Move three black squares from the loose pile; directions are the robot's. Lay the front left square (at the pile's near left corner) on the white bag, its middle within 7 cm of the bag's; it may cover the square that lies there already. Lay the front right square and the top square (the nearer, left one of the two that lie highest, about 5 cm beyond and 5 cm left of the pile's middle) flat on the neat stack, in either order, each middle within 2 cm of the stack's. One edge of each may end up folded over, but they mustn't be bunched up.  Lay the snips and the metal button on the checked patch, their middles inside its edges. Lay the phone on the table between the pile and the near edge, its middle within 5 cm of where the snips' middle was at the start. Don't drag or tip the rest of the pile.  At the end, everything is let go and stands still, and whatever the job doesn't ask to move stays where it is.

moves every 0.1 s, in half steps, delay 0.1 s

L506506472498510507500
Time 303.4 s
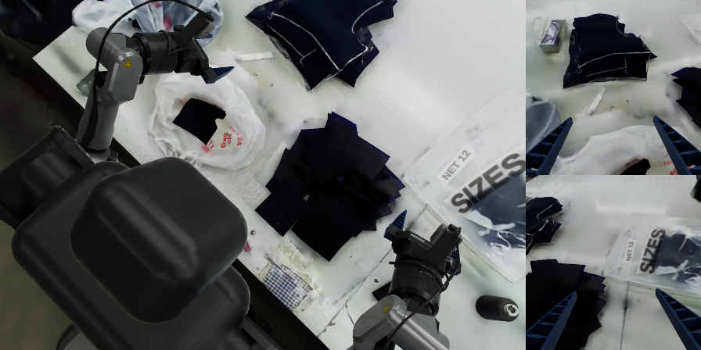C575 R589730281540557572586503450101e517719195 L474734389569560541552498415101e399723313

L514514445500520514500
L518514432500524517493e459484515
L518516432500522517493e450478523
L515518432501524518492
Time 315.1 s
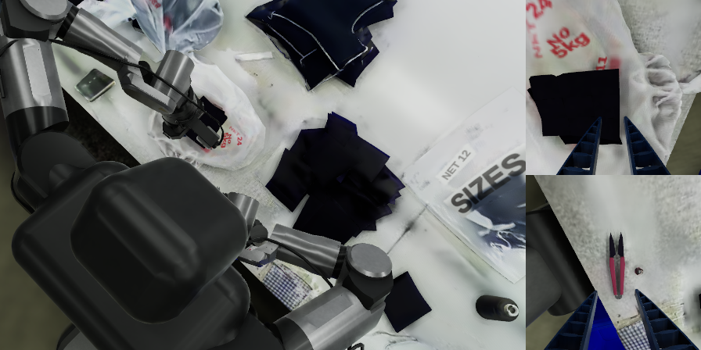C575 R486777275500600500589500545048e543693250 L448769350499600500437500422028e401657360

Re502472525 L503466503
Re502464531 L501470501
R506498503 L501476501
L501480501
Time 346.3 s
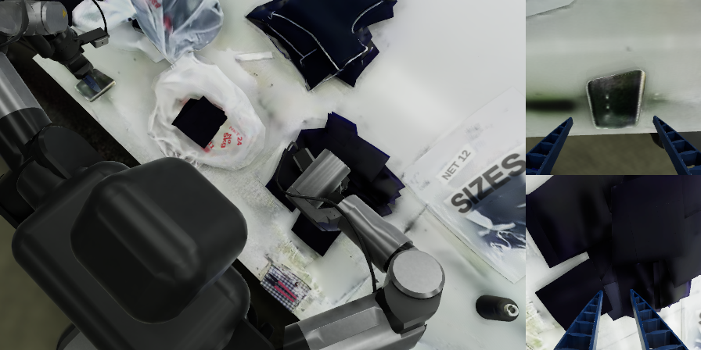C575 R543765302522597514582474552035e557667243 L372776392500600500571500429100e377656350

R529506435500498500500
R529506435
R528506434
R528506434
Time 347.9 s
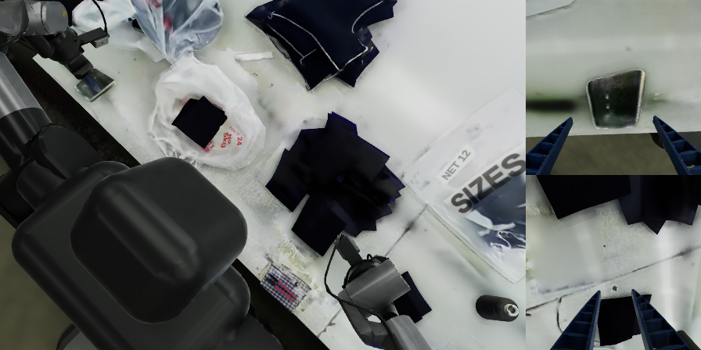C575 R566769254521596516579474556039e559656197 L372776392500600500571500429100e377656350

R531512434
R531512434499500499500
R528512437e482494462
R522512445e485496467
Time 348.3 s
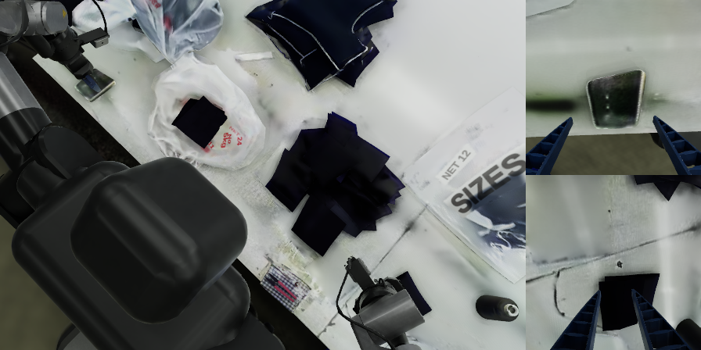C575 R573771240521596516578473557039e556652189 L372776392500600500571500429100e377656350

R519510456
R512504475
R510502479497500500500
R507504479
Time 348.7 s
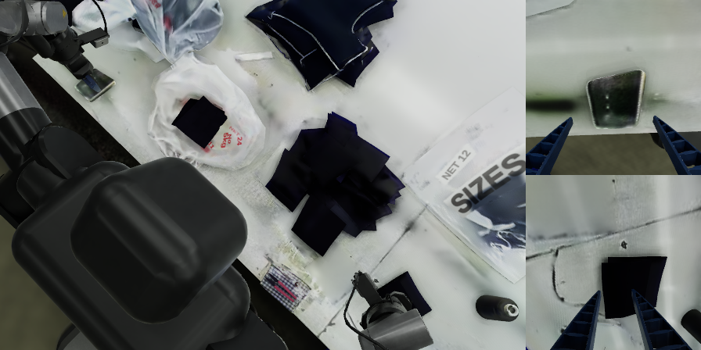C575 R575772235521596516578474556039e554652185 L372776392500600500571500429100e377656350

R509504478
R506504480
R506504483
R507502485
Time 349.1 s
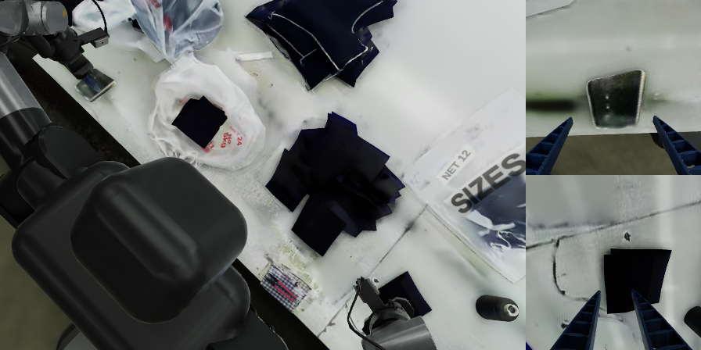C575 R577773231521597515578474557039e554651184 L372776392500600500571500429100e377656350

R507502485500498500500
R504502485
R503502486
R503502492
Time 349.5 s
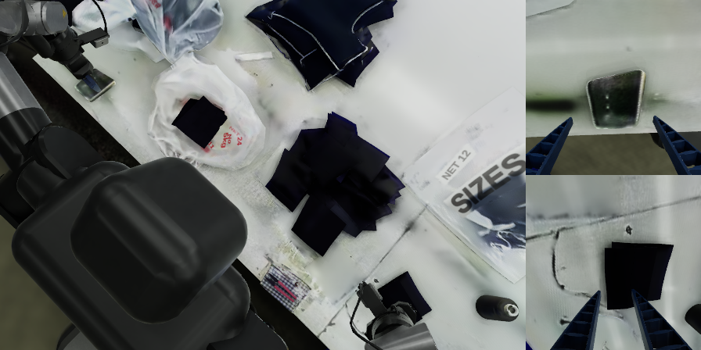C575 R578774229521597516578474557039e553651184 L372776392500600500571500429100e377656350

R501502496
hold
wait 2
R499526496503498494491
R499552496507496490491
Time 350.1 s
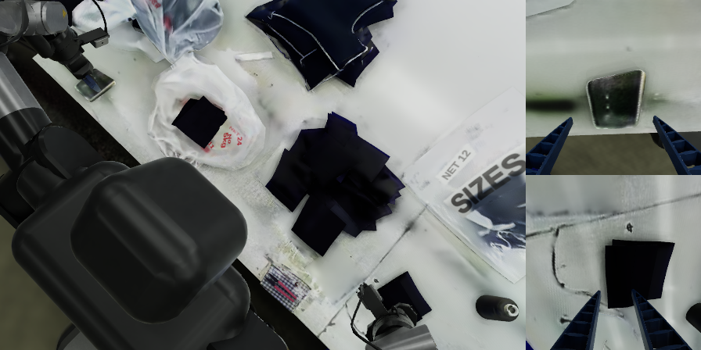C575 R579775229523596517577471557036e554652184 L372776392500600500571500429100e377656350

R492540494504496496494
R492524494
R501518501
R500514503500500500469
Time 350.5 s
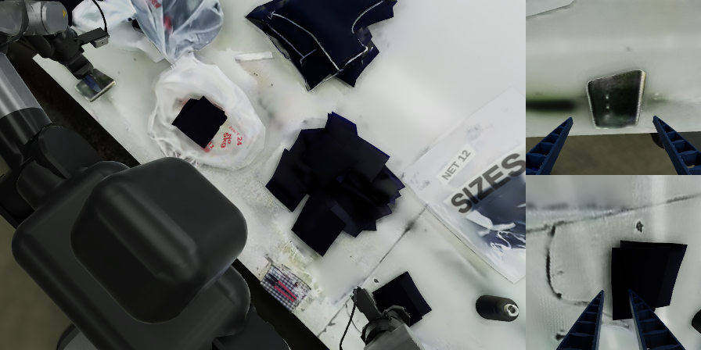C575 R578781228525595519575469558031e554656184 L372776392500600500571500429100e377656350

R501504501500500500469
R501498501500500500482
R501498501500500500492
R501498501500500500492
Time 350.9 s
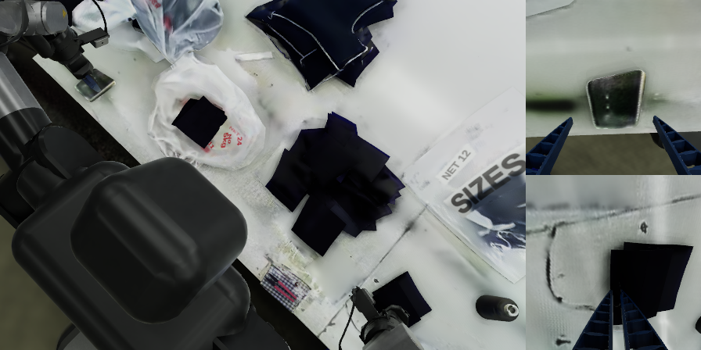C575 R577783228524595519576469558009e554657185 L372776392500600500571500429100e377656350

R501498501500500500492
R501486501
R503476500
R508452506
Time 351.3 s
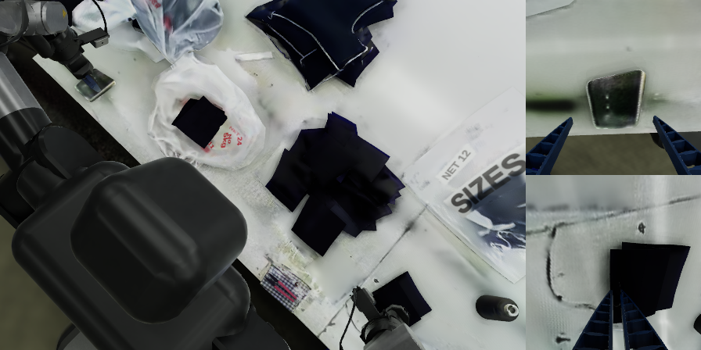C575 R578780228524595519576469558009e554655184 L372776392500600500571500429100e377657350

R511434509
R511454509
R506484506
hold
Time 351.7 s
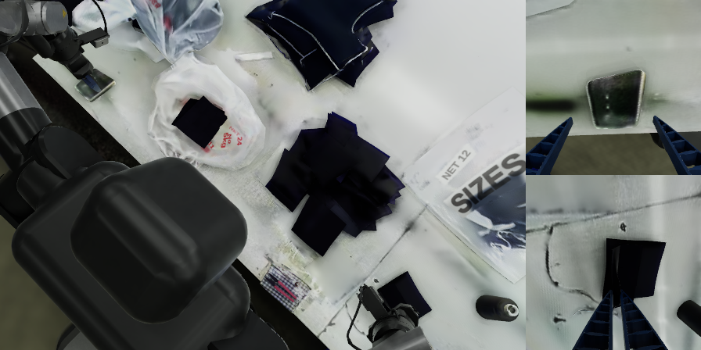C575 R579772229525595519576469558009e552649182 L372776392500600500571500429100e377657350

hold
hold
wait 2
R514464512497502506492
R529426522491504511492
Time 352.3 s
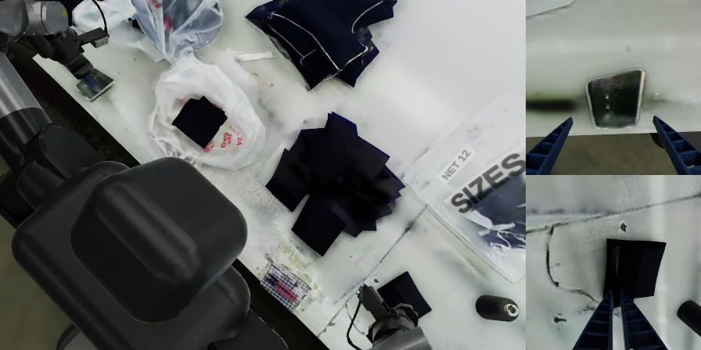C575 R579771229521596516577473558009e552648182 L372776392500600500571500429100e377657350

R547404538493508510492
R550402543496508510492
R552420542496506507492
R553438538496506507492
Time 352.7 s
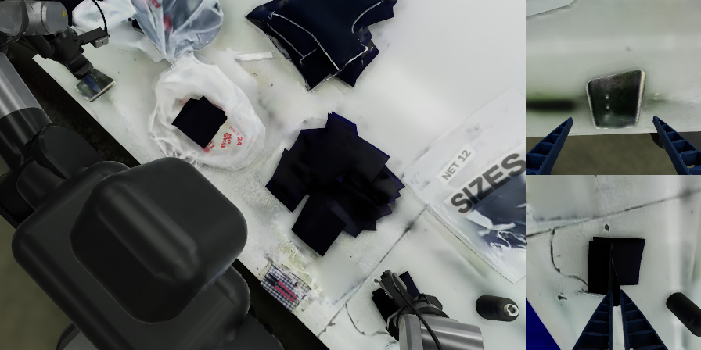C575 R585755234514599510581483556009e552644183 L372776392500600500571500429100e377657350

R552458542
R556466543
R556480540
R559488541
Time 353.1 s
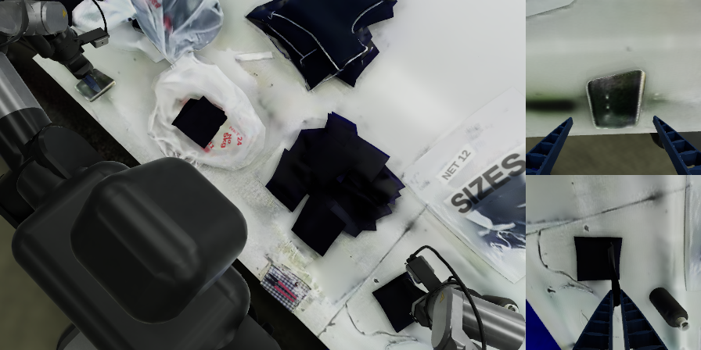C575 R595748241511599508582486555009e555645189 L372776392500600500571500429100e377657350

R535496525
R531498523
R534500523
R535498527
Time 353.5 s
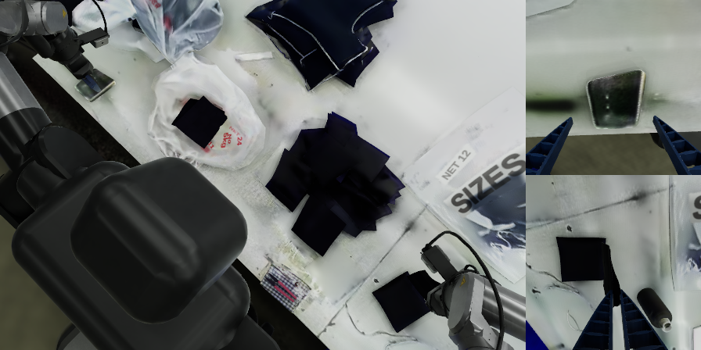C575 R603747246512599508582486555009e558648195 L372776392500600500571500429100e377657350

R521498516e507520516
R518498513e505520511
R518502510
R518502510
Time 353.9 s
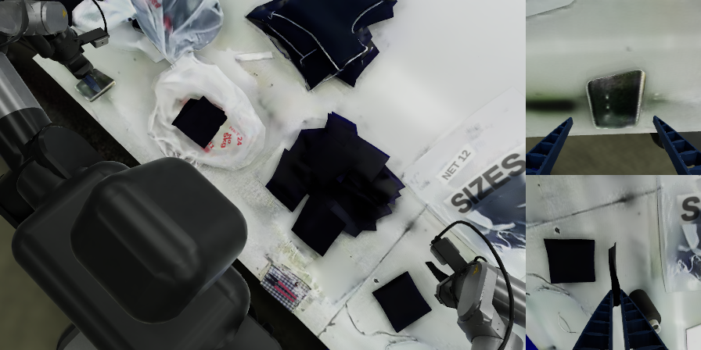C575 R608747250512599508582486555009e560651199 L372776392500600500571500429100e377657350

R515500510
R513498510
R513498510
R513498510
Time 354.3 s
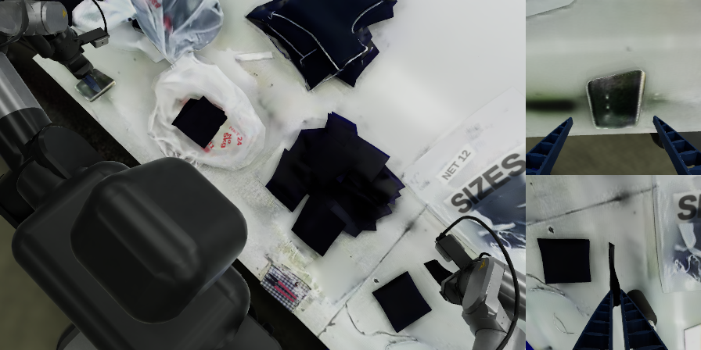C575 R610747251512599508582486555009e560653201 L372776392500600500571500429100e377657350

R511498509
R510498507
R506498506
R503498503
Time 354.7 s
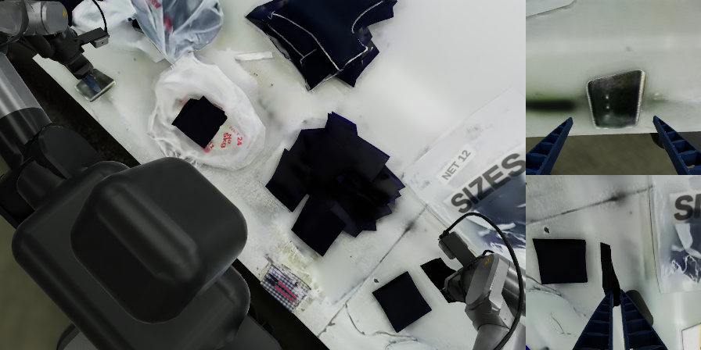C575 R612747252512599508582486555009e561654203 L372776392500600500571500429100e377657350

hold
hold
hold
hold
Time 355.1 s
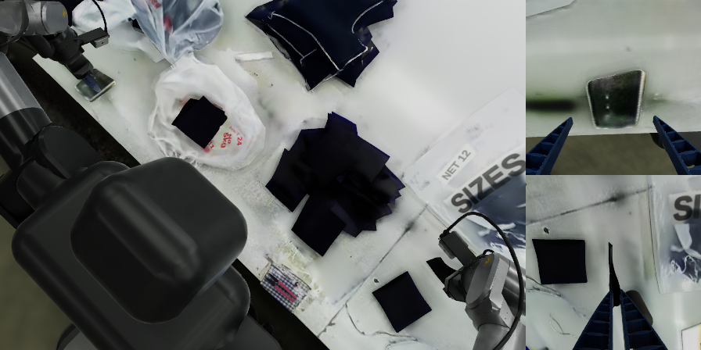C575 R612747253512599508582486555009e561654203 L372776392500600500571500429100e377657350

hold
hold
hold
hold
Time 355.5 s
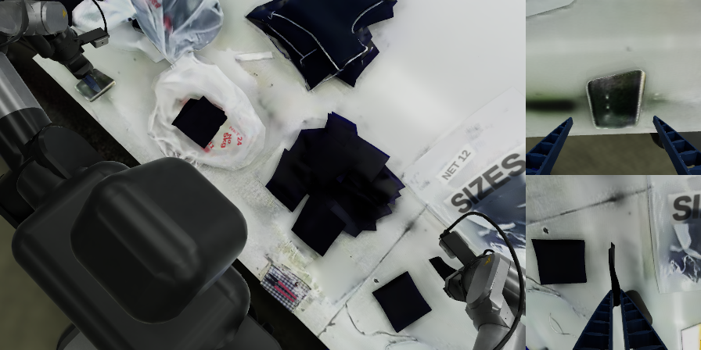C575 R612747253512599508582485555009e561654203 L372776392500600500571500429100e377657350

hold
hold
hold
hold
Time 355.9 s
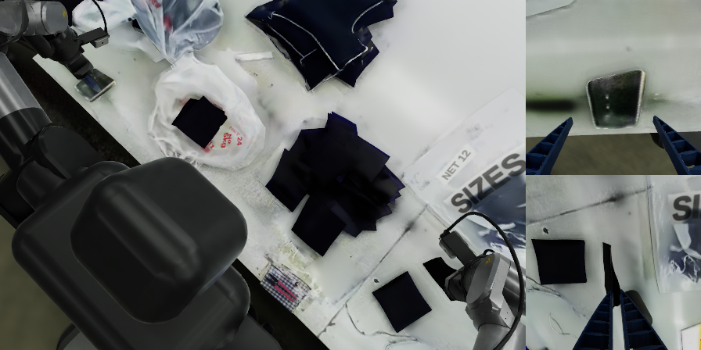C575 R612747253512599508582485555009e561654203 L372776392500600500571500429100e377657350

hold
hold
hold
hold
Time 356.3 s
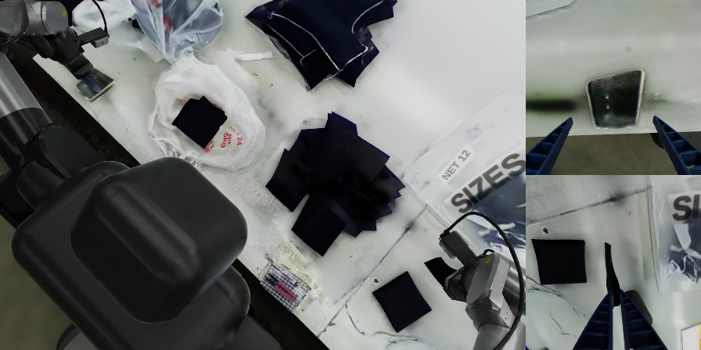C575 R612747253512599508582485555009e561654203 L372776392500600500571500429100e377657350

hold
hold
hold
hold
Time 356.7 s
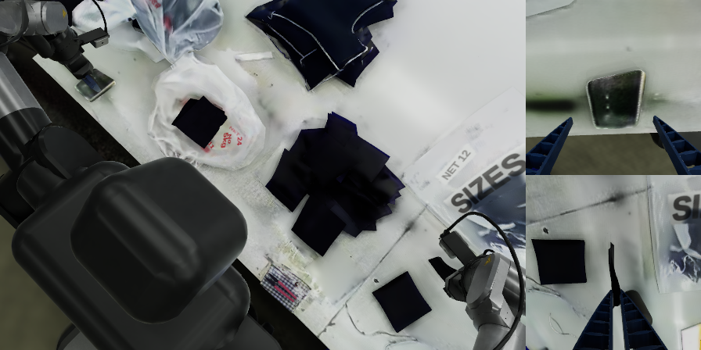C575 R612747253512599508582485555009e561654203 L372776392500600500571500429100e377657350

hold
hold
hold
hold
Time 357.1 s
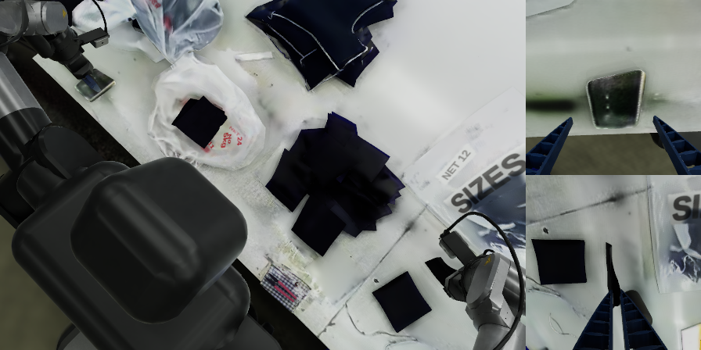C575 R612747253512599508582485555009e561654203 L372776392500600500571500429100e377657350

hold
hold
hold
hold
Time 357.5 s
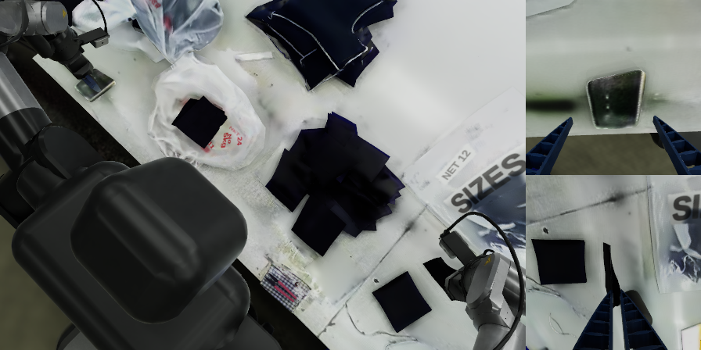C575 R612747253512599508582485555009e561654203 L372776392500600500571500429100e377657350

hold
hold
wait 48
R483516488499500501492
R466532477497500503492
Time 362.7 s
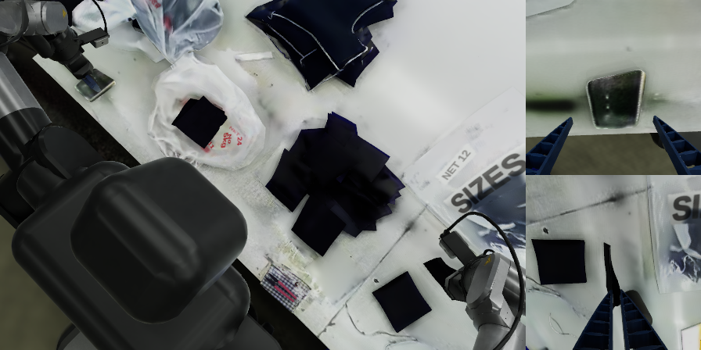C575 R612747253512599509582485555009e561654203 L372776392500600500571500429100e377657350

R457544467
R457544467496498504492
R455544468496498504492
R457544470
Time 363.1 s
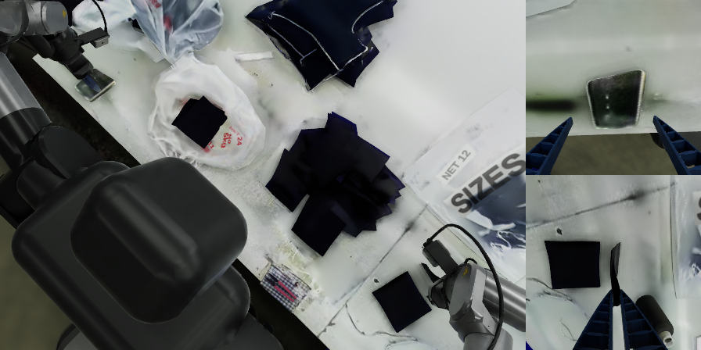C575 R604755248510599507583488555009e560654199 L372776392500600500571500429100e377657350

R455544468497500503492
R455544465496500504492
R457542467
R455542468
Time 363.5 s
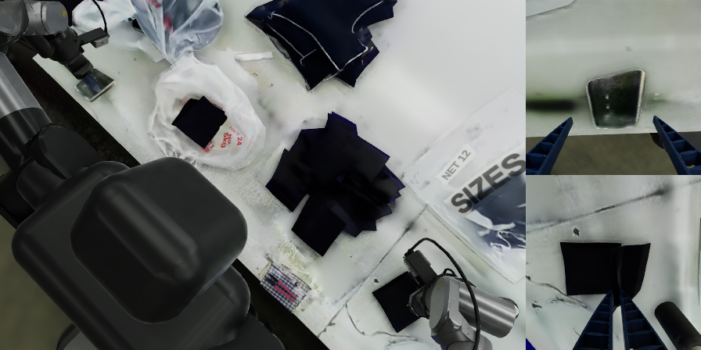C575 R595764242509599506583490555009e559655195 L372776392500600500571500429100e377657350

R454544467
R454544467
R455542465
R454542467
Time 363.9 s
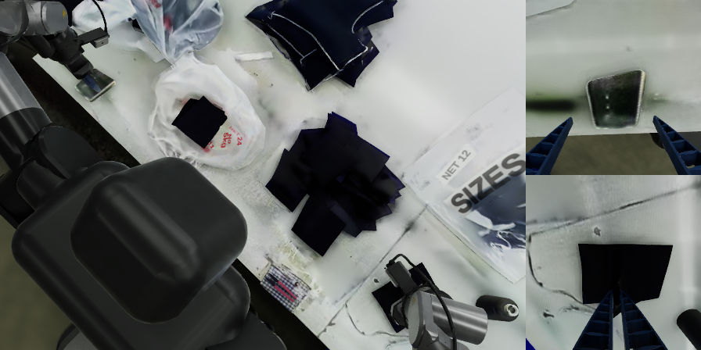C575 R588771237509599506583490555009e558655192 L372776392500600500571500429100e377657350

R452542465
R451542467
R464538474
R478534483e497524494
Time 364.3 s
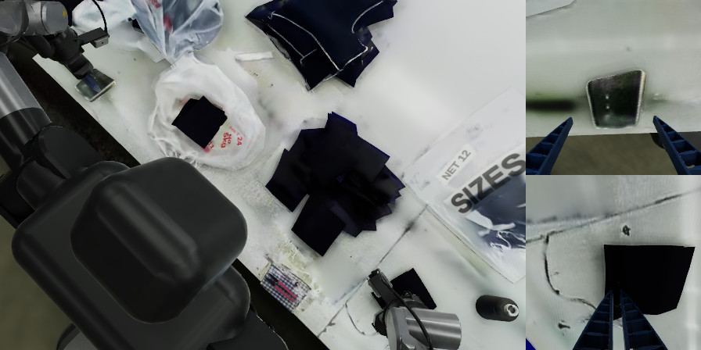C575 R579780231509599505583490555009e557658190 L372776392500600500571500429100e377657350

R490520493500498503514e497518494
R496508496500500503514
R499500499499500501511
hold
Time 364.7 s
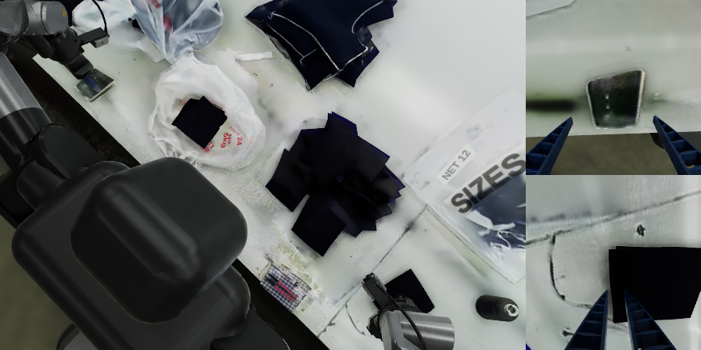C575 R578782230507600505583491555021e557660189 L372776392500600500571500429100e377657350

hold
hold
hold
R500486500
R500472500
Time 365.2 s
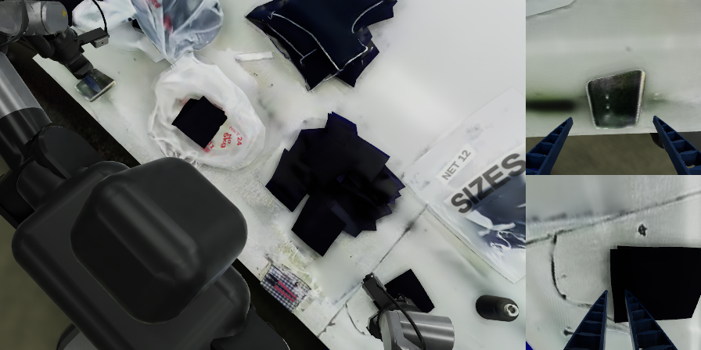C575 R577782230507600505583492556021e556659189 L372776392500600500571500429100e377657350

R503448500
R501432501
R504454501
R503486503
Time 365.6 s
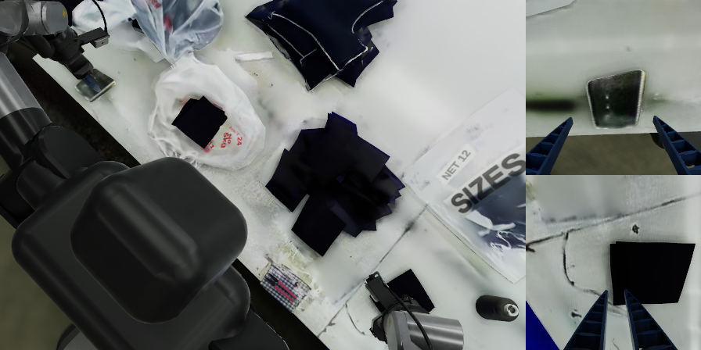C575 R578771230507600505583491556021e555653186 L372776392500600500571500429100e377657350

hold
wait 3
R487494524501502499500
R474490550
R468486570503498497500
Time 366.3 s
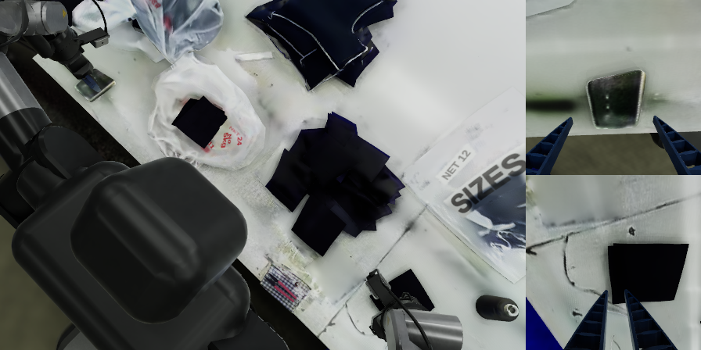C575 R576771232508600505584491554021e555653187 L372776392500600500571500429100e377657350

R469486572
R469486569503498497500
R471486570504500496500
R469486569504500496505
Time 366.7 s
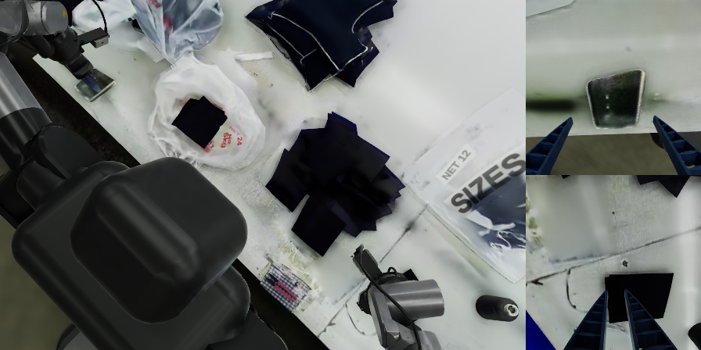C575 R570768246510599506584489554021e558656192 L372776392500600500571500429100e377657350

R469486569503498497505
R469486569
R471486570503498497500
R469486569504500496500e508534540
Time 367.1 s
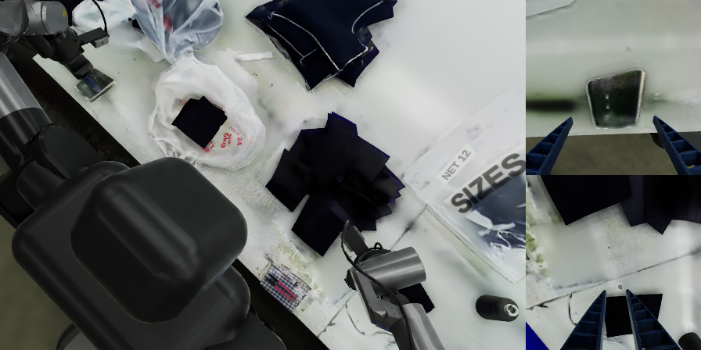C575 R563766259512599507583487553025e560661200 L372776392500600500571500429100e377657350

R468486567e505536543
R466490566503500497500
R468490567
R469488569503500497505
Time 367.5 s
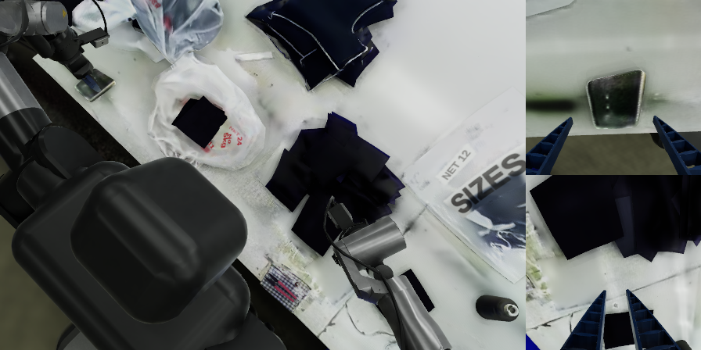C575 R557763272514599508583484553025e561667210 L372776392500600500571500429100e377657350

R472488569503500497505
R472490569503500497500
R471492570504500496500
R469494569
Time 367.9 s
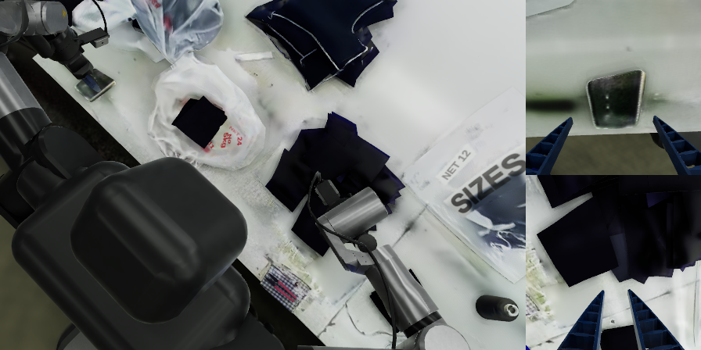C575 R550761287517598510583481552030e560671224 L372776392500600500571500429100e377657350

R469498569503500497500
R471500567e485498573
R471502567503500497500e482492576
R471504567503500494500
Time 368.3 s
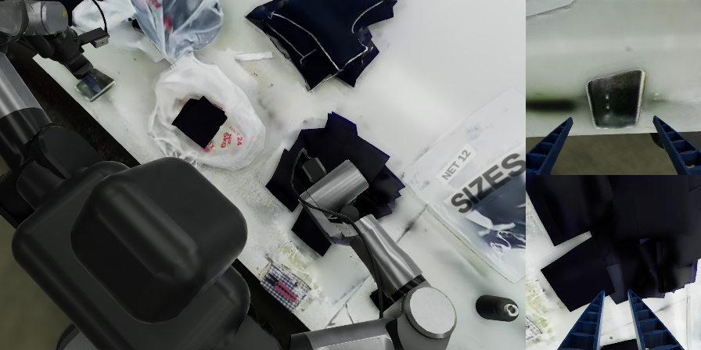C575 R544761298518598511583479551030e558674236 L372776392500600500571500429100e377657350

R469506566
R474506559500500497505
R478506549500500497505e475490555
R481506541e478484546
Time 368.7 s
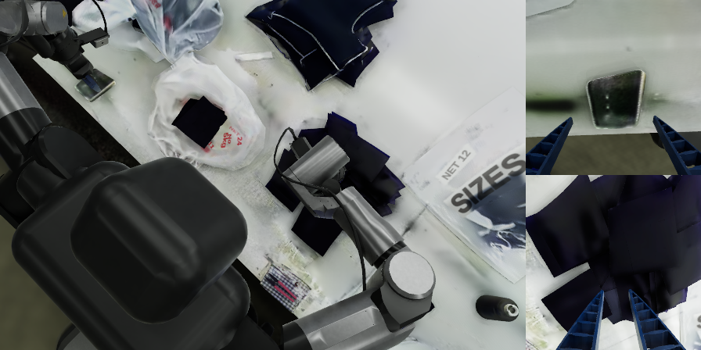C575 R538763312520597512583476550034e552674249 L372776392500600500571500429100e377657350

R493502524
R494502520501502499500
R493504518
R491504520e487484524
